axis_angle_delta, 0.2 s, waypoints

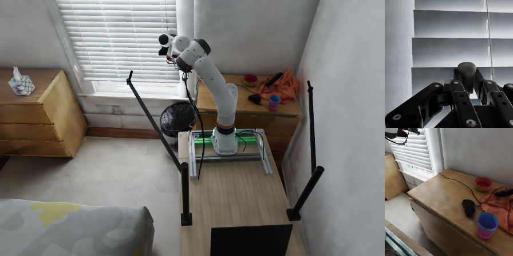R 743 378 340, 86 -3 -50, 5 100 2, 21. Camera -1206 252 1310, 71 -2 -71, -3 -100 0

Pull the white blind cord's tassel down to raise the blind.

position: -1.0 -0.5 -3.6; rotation: -0.26 0.83 -0.49 2.4; gripper: 0.0
